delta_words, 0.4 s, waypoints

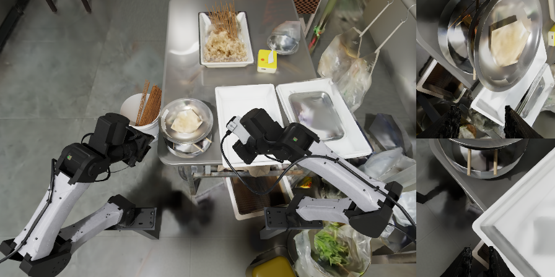R 94 715 347, -42 84 35, 64 -1 77, 15. L -184 681 346, 38 74 56, 42 -68 61, 35. Camera 952, 0 88 47, 100 0 0

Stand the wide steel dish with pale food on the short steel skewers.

done
